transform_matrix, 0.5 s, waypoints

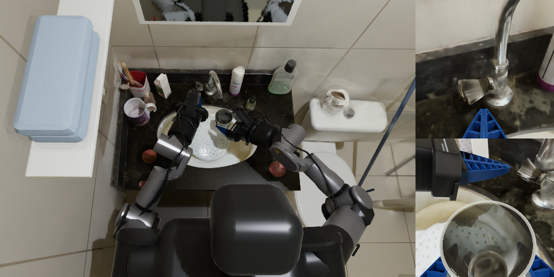R 462 -16 74, 47 71 -52, 82 -57 -3, 60. L 557 78 79, 89 -27 -36, -29 -96 0, 0. Camera 62 58 1097, 31 -1 -95, 0 -100 2
right matrix: 0.317 0.822 0.474 0.462 0.408 -0.569 0.714 -0.016 0.856 -0.033 -0.516 0.074; gripper: 0.060
left matrix: 0.344 -0.292 0.892 0.557 -0.102 -0.956 -0.274 0.078 0.933 0.004 -0.359 0.079; gripper: 0.000

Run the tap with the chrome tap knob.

right matrix: 0.223 0.921 0.318 0.322 0.462 -0.388 0.798 -0.048 0.858 -0.031 -0.512 0.072; gripper: 0.019
